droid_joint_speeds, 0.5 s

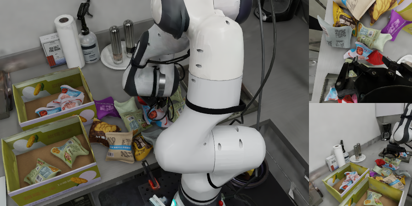R joints -21 24 15 -148 13 183 48, 478 -42 127, 21 9 -97, 91 35 23, 88. Camera -301 267 1103, 59 -25 -76, -40 -92 -1

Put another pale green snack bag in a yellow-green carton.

[-1.01, 0.23, 0.45, -0.05, -0.07, 0.14, -0.20, 0.00]
